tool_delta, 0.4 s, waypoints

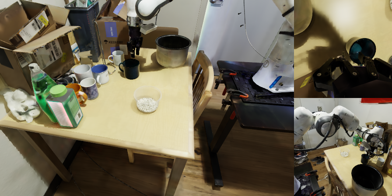R -72 465 897, -4 99 -10, -46 -11 -88, 45. Camera 590, 0 68 73, 100 0 0

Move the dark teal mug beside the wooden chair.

R499500550500499500501
